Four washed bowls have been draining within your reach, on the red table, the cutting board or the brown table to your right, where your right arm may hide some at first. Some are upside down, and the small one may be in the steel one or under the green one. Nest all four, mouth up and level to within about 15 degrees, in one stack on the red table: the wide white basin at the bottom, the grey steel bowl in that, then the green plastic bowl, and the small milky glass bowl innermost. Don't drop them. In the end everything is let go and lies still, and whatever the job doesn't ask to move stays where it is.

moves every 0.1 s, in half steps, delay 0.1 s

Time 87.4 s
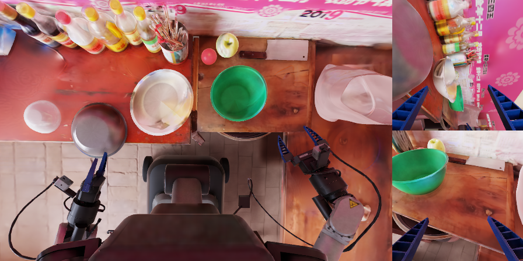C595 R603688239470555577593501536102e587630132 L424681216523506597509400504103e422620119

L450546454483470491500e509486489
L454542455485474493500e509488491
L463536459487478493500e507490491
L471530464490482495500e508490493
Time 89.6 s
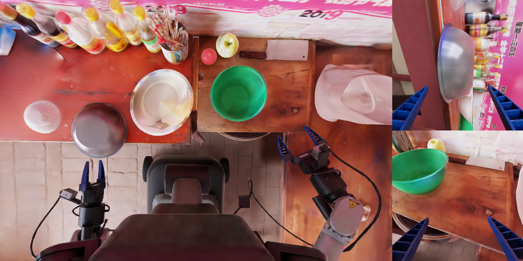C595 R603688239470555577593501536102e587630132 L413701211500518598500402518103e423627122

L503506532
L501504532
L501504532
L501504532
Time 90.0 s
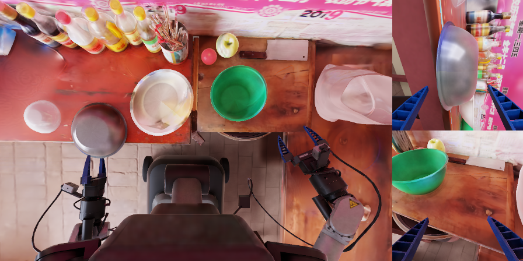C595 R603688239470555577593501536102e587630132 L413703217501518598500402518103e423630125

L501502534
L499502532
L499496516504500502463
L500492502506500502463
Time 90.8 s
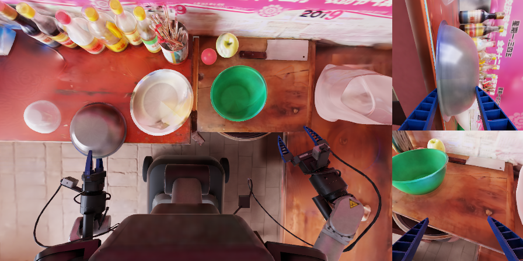C595 R603688239470555577593501536102e587630132 L413699221501511599500401511057e423632126

L498472504510500501488
L498470504510500499493
L498470506512500499460
L499468508512500501460
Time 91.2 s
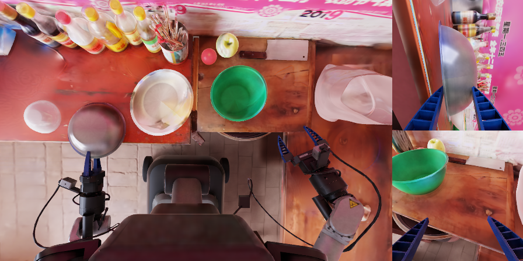C595 R603688239470555577593501536102e587630132 L413694222501504600500400504036e424632126

L499472510510500501465
L501478508508500501467
L501480508508500499470
L499476512510500499472
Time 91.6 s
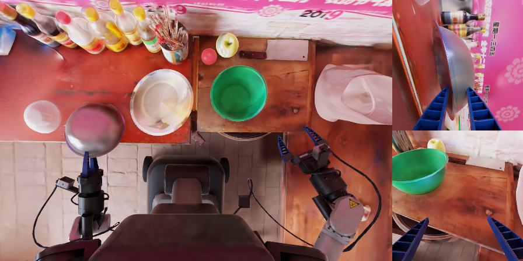C595 R603688239470555577593501536102e587630132 L413688224501497600500400497027e424632126

L499472516512500501473
L499472516510500501475
L499478512508500501477
L499478514508500501478
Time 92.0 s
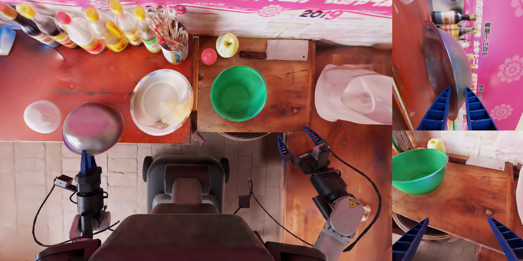C595 R603688239470555577593501536102e587630132 L413684226501490600500400490021e424633127

L499478516510500499480
L500474520510500499481
L500476520510500501484
L499480516508500501485
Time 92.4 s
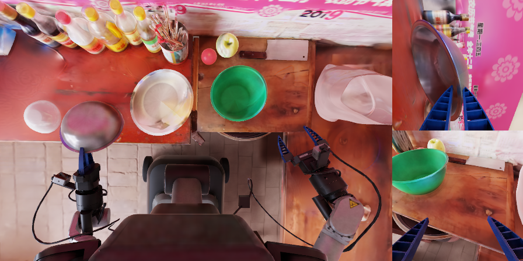C595 R603688239470555577593501536102e587630132 L413679229501484599500401484014e424634128

L499480518508500501486
L500478520510500501487
L500476522510500501488
L500478522510500499490
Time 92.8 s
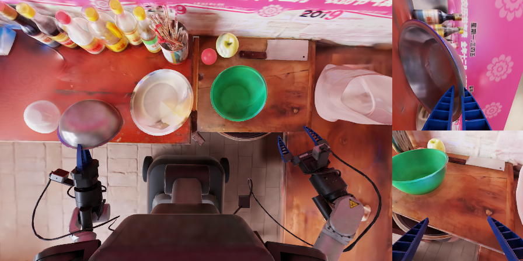C595 R603688239470555577593501536102e587630132 L413675233501478597500403478010e424636130

L500480522510500499491
L500480522510500501492
L498482524508500501493
L498482524508500501494
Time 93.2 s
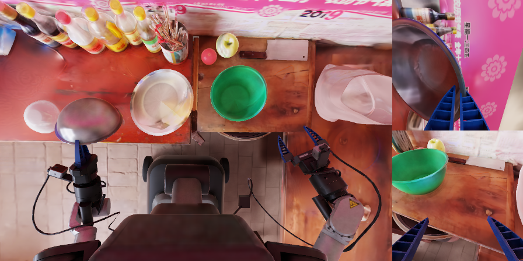C595 R603688239470555577593501536102e587630132 L413671237501471596500404471006e424638132

L498482524510500501495
L500482524510500499496
L499478518
L499472510
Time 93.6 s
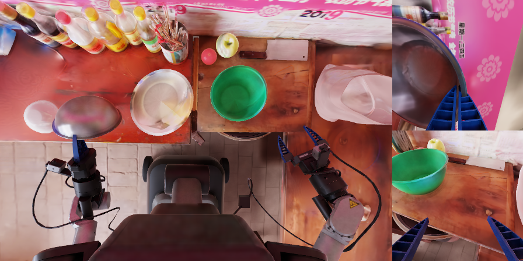C595 R603688239470555577593501536102e587630132 L413667241501467594499406467003e423640134

L498464506
L498468504
L498480502
L498490500
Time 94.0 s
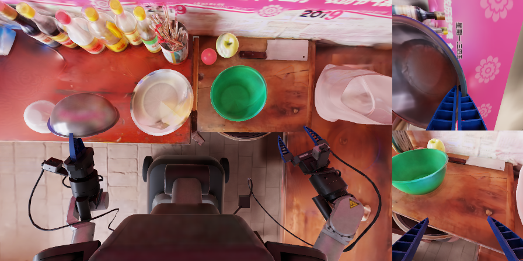C595 R603688239470555577593501536102e587630132 L413663242501467594499406467003e423638133

L498494500
L500494500
L500496500
hold
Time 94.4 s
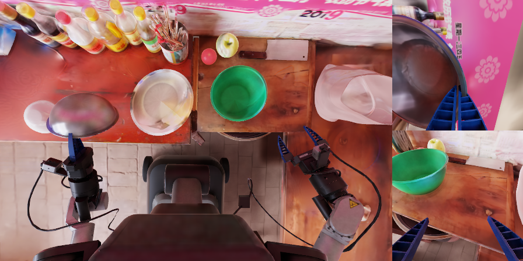C595 R603688239470555577593501536102e587630132 L413662242501466594499406466003e422638132

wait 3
L500498502500500504498e498498500
L498494500499504512498e488492499
L498490500496510522498e474484496
L496486500495514533498e459472495
L496486498491518543498e448464496
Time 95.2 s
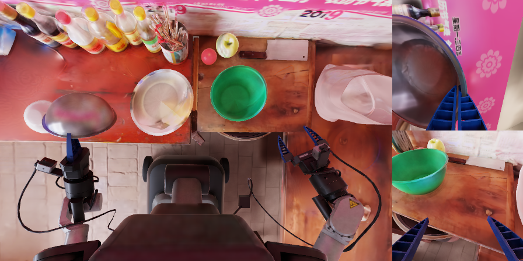C595 R603688239470555577593501536102e587630132 L413660242512469594511406467003e417634132

L496486498490524551498e438452499
L498488498489528559498e430442503
L500490500489532567498e427434510
L502494500492538575498e423424518
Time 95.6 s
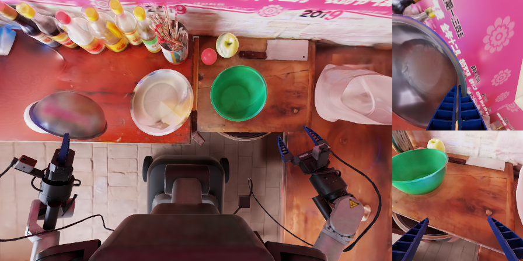C595 R603688239470555577593501536102e587630132 L414657242541487590543415468003e404623134

L502498500492542579498e422416528
L504504500492546581498e427408538
L504508498495550585498e432402549
L502512500497556587498e437400561
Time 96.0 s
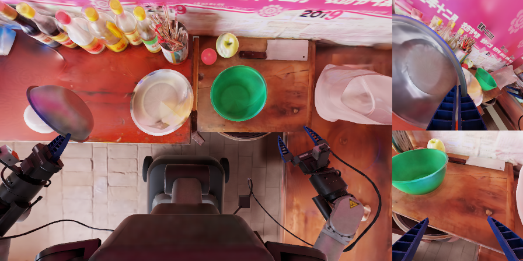C595 R603688239470555577593501536102e587630132 L415658242567524571571449451003e389605142

L500514506501560584498e446400576
L501516512504564582498e457404588
L505516516508568578498e468410599
L510514523512572573498e480416606
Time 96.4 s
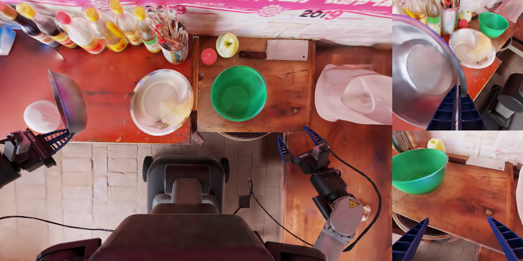C595 R603688239470555577593501536102e587630132 L417662243564568535551496414003e379584162

L518516531513576567498e491426613
L529514536515578561498e503438616
L543514539518578553498e513448613
L557514540521576542498e523460611
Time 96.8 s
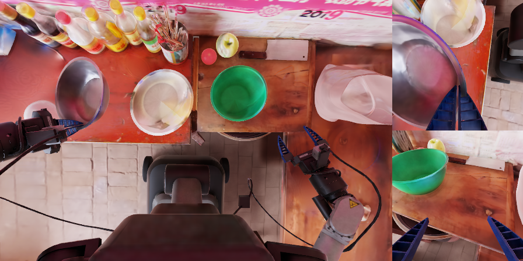C595 R603688239470555577593501536102e587630132 L424665250543589513493518402003e380572184

L569516535521576534498e528472604
L579516532518572529498e534480600
L584512527520568521498e537488591
L590512521519562513498e536496577
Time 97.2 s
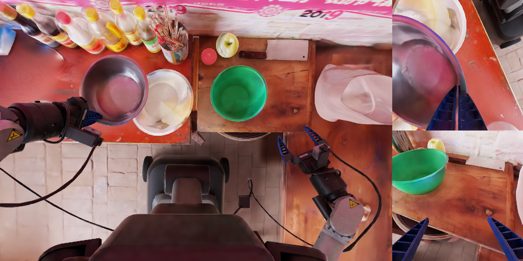C595 R603688239470555577593501536102e587630132 L438668255531595507447523419003e385568202

L585514509515554509498e535500567
L579510506512546505498e533504558
L564508503510536503498e528504544
L550506502508526499498e520504530
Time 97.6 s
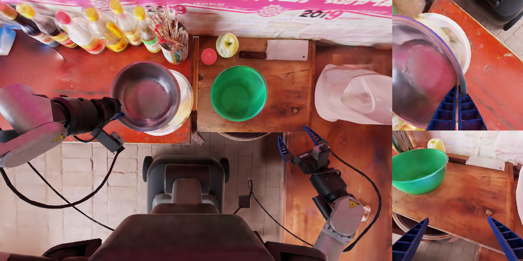C595 R603688239470555577593501536102e587630132 L453670256527596505421525444003e392567214

L530504502506514498498e511504517
L512502503504504498498e502502506
L504500506
L502498506
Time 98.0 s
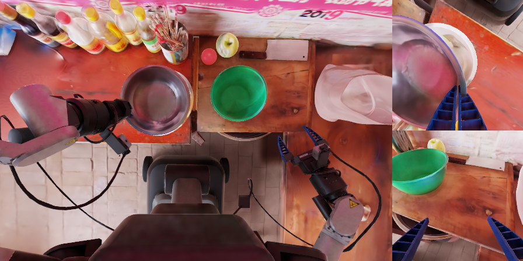C595 R603688239470555577593501536102e587630132 L456671255528596505418526449003e394568217

L502498506
L502500506
L502500506
L500500504
hold
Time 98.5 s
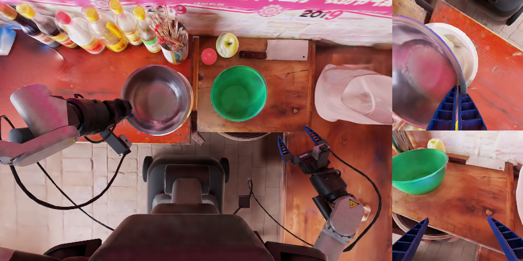C595 R603688239470555577593501536102e587630132 L457671255528596505418527449003e394568217

hold
L500512502
L500524502500498502498
L500530496500496502498
L500530496500496502498
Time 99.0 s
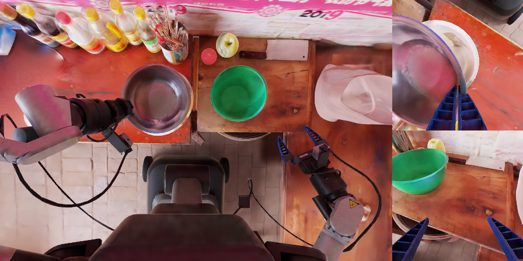C595 R603688239470555577593501536102e587630132 L457674257528596507419527448003e395569218

L500528494
L500528496500498502498
L498530498502496502498
L500532496500496502498
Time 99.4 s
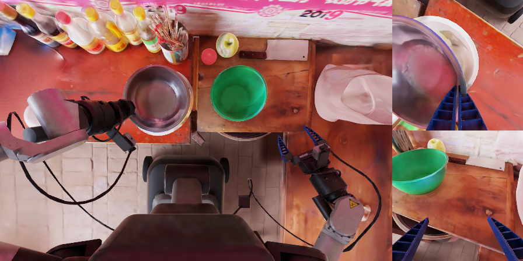C595 R603688239470555577593501536102e587630132 L456680257526596509420527446003e396571221

L502532494
L500528496500498502498
L498528496
L500528496
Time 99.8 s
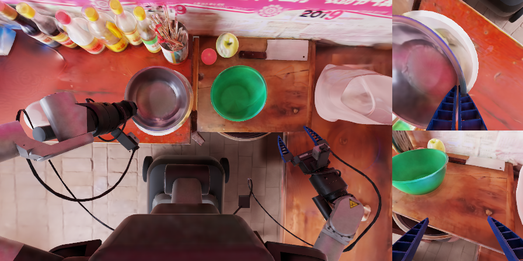C595 R603688239470555577593501536102e587630132 L457686256525596510421526445003e398574224

L500530496
L500530498
L500532496
L500520498
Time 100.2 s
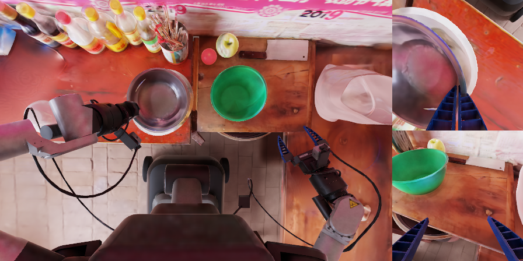C595 R603688239470555577593501536102e587630132 L457692256525596510421526445003e399576226

L500506498498500500514
L502500502500500500512
L508492503500500500523
L510486505500500500516
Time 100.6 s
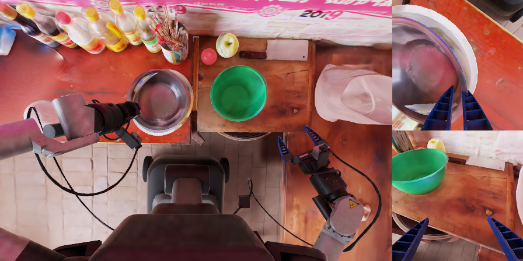C595 R603688239470555577593501536102e587630132 L457692257526596509421526445020e400577227

L511482507500500500530
L510482503500500500523
L502478500500502502525
L492474497498500502514
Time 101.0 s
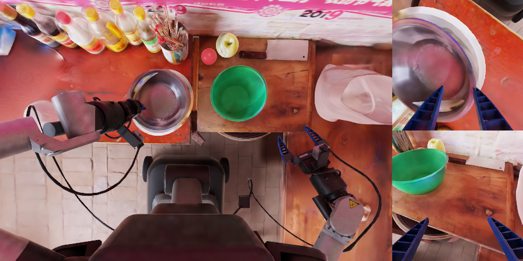C595 R603688239470555577593501536102e587630132 L459688258526596510421527445056e400575226

L490478497500500500507
L492478497
L492474495
L492472495
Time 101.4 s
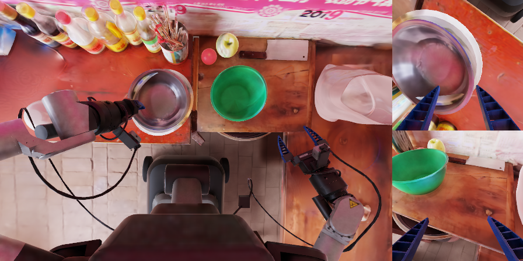C595 R603688239470555577593501536102e587630132 L458683257526596510421527445062e398573223

L494480496
L496492496
L498498496
L498500496
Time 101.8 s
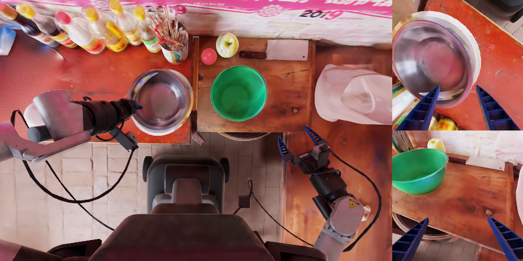C595 R603688239470555577593501536102e587630132 L457681257526596510421527445062e397571222

hold
hold
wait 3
L494500502498496500500e500498500
L477496514500488502500e495492492
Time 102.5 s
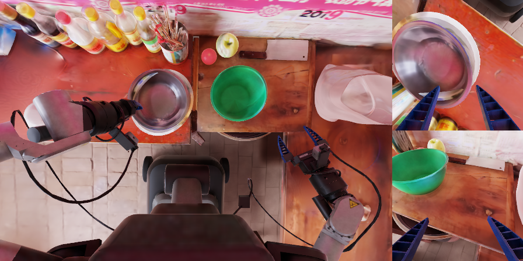C595 R603688239470555577593501536102e587630132 L457681257526596509421526444062e396570221

L452490532502478502500e491486483
L429482544502466500500e484480471
L408476555504456498500e479476462
L391468563508446495500e476476454
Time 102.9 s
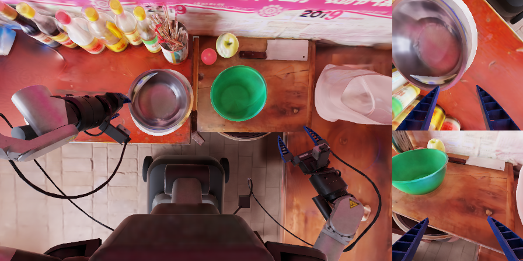C595 R603688239470555577593501536102e587630132 L440677266523596517440528425062e393567214

L375460566510438493500e472478446
L365456565511432487500e469486438
L354452560513426483500e467494432
L347454550516422477500e466504428
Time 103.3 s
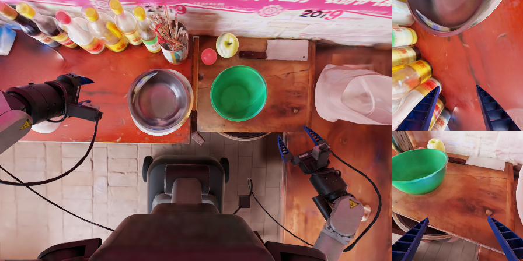C595 R603688239470555577593501536102e587630132 L416669277520593532480536409062e387565203

L347460540518420471500e466514428
L345472524518420469500e468528430
L351486514519420464500e471540434
L364506501519422460500e473552442
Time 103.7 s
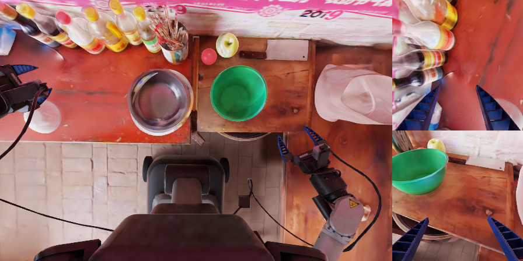C595 R603688239470555577593501536102e587630132 L386662283516582555542545421062e381570190

L373530486515426461500e478560452
L392550480511432461500e480576455
L417564488513434457500e484588469
L441576487509442459500e493580485
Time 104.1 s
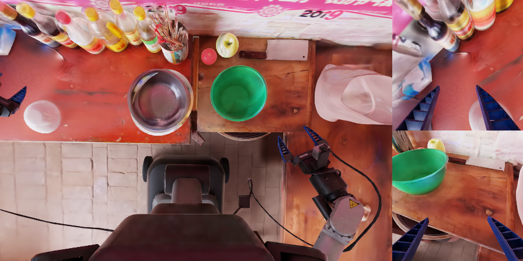C595 R603688239470555577593501536102e587630132 L363672279507573568585531458062e377582181

L459578489507452465500e498572494
L475584488504458470500e502568502
L489580491500466474500e505560508
L500570494500472478500e507550511
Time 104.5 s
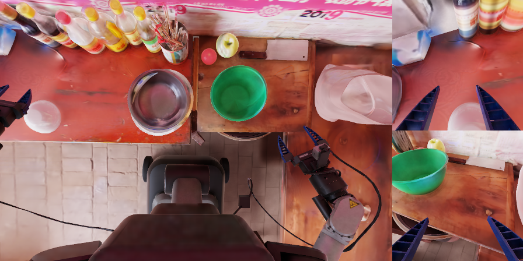C595 R603688239470555577593501536102e587630132 L358689277502571571599510487062e377596180

L502556498499478482500e507538511
L504544498497486488500e505528512
L502524500500492494500e505516508
L498510500e502506502
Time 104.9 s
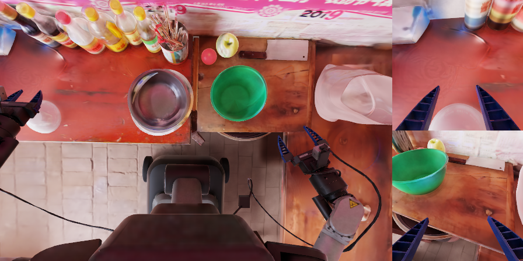C595 R603688239470555577593501536102e587630132 L359698277501571571600499499062e378603182

L494502498
L496498500
L496498500
L496500498
L494500498
L496500498
hold
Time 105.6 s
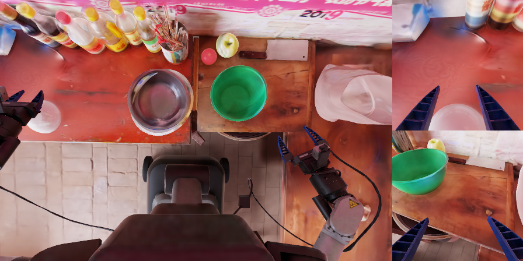C595 R603688239470555577593501536102e587630132 L359698277501571571600499499062e378604182

hold
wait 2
L500510498500500500494
L500522496500500502494
L500530494
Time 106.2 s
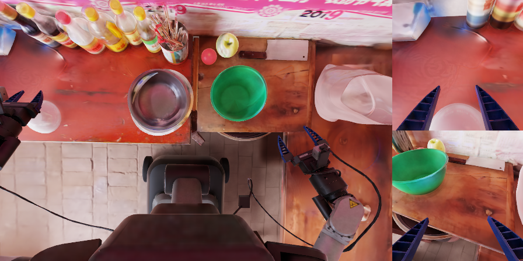C595 R603688239470555577593501536102e587630132 L358700276500571570600500499058e378605182

L500530496
L502528498
L503524492
L503520488
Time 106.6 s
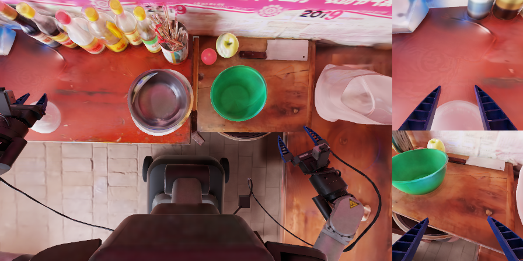C595 R603688239470555577593501536102e587630132 L358705275500571571600501499057e380610181

L499516486
L500510480
L500502474
L503504468
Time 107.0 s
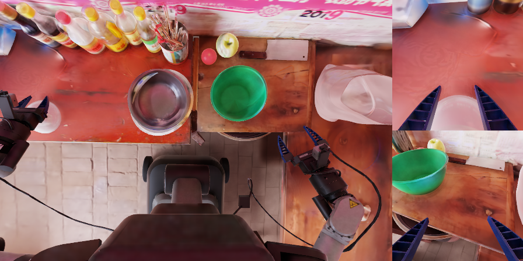C595 R603688239470555577593501536102e587630132 L358707270500571571600501499057e380612178

L502502470
L501504468
L501504466
L501506466
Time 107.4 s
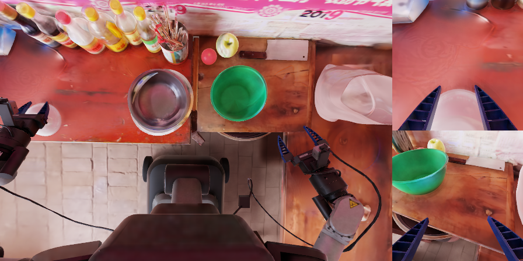C595 R603688239470555577593501536102e587630132 L358707265500570571600501499057e380611173

L502506474
L502506472
L503506468
L503508464
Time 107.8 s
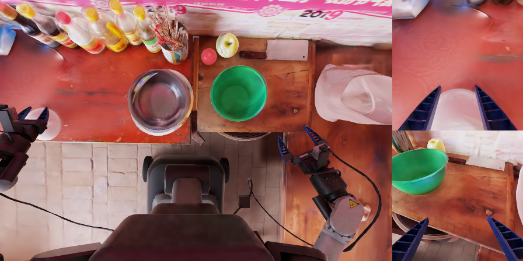C595 R603688239470555577593501536102e587630132 L358706260500570571600501499058e380611169

L503508464
L503508464
L505508461
L505508461
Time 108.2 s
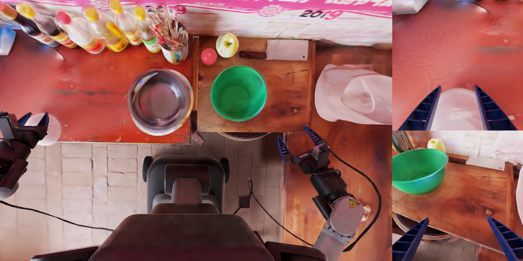C595 R603688239470555577593501536102e587630132 L358706255500570571600501499058e381610164

L504508470
L503498486
L504486498
L502486504
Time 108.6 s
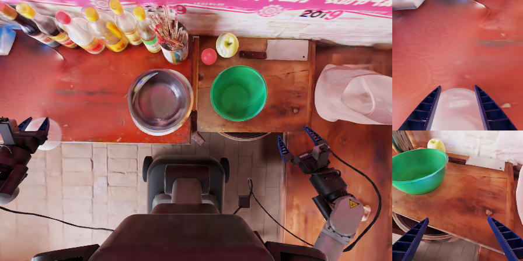C595 R603688239470555577593501536102e587630132 L358706252500571571600500499058e381608161

L500482498500500500514
L501478488500500498514
L499476484500500498509
L501476484
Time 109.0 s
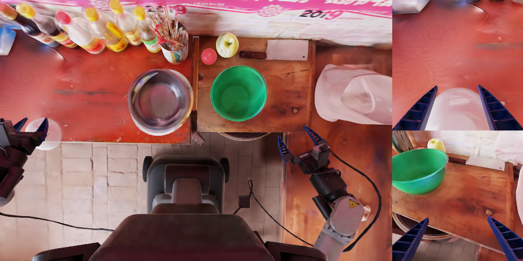C595 R603688239470555577593501536102e587630132 L358701250500571571600500499071e380604160

L501476484
L501474484
L501482488
L501484490500500500516
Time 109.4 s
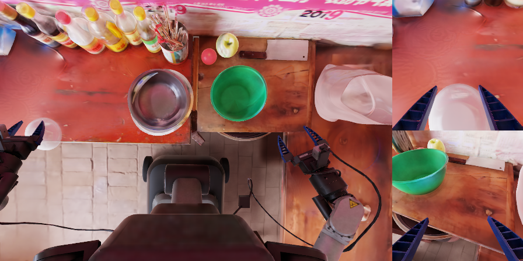C595 R603688239470555577593501536102e587630132 L358696248501571571600500499071e380599157

L501478488500500500516
L499474486500500500508
L499476484
L501476484
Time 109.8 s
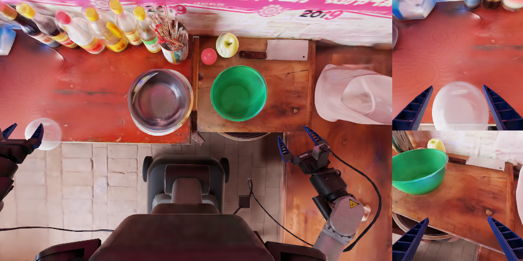C595 R603688239470555577593501536102e587630132 L358692245500571571600500499086e380595154

L501474484
L501482488
L501484488500500500516
L503478488500500500516
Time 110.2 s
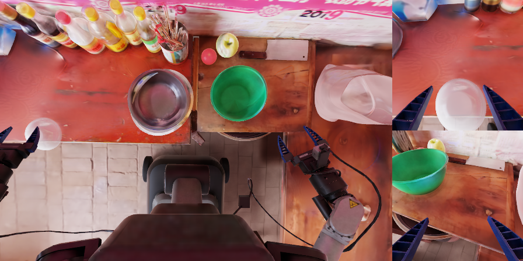C595 R603688239470555577593501536102e587630132 L358687243500571571600501499093e381591152

L501474484500500498509
L501476484
L499476484
L501476484
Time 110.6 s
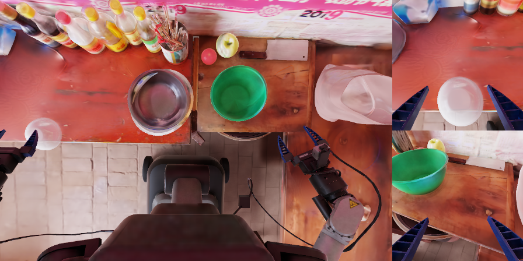C595 R603688239470555577593501536102e587630132 L358681239501571571600500499101e382586149

L501482488
L502492494
hold
hold
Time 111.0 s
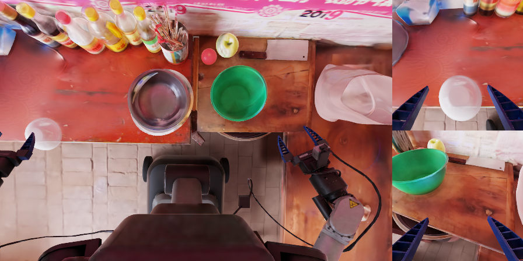C595 R603688239470555577593501536102e588631133 L358680238501571571600500499101e382584148

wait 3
R489498509500496500500e504502506
R458494531502482498500e518506521
R413484561506464496500e535512543
R374476580510448493500e549514566
